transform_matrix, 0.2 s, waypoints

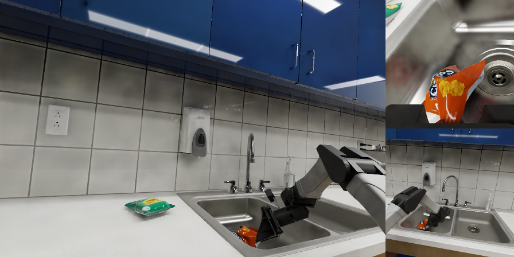R 498 -104 -72, 56 65 -51, 48 -76 -45, 21. Camera -48 440 281, 91 -40 5, -40 -91 8
matrix: 0.679 0.476 0.559 0.498 -0.008 -0.756 0.654 -0.104 0.734 -0.449 -0.510 -0.072; gripper: 0.021

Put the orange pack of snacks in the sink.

matrix: 0.681 0.484 0.550 0.496 -0.018 -0.740 0.672 -0.100 0.732 -0.468 -0.495 -0.080; gripper: 0.018
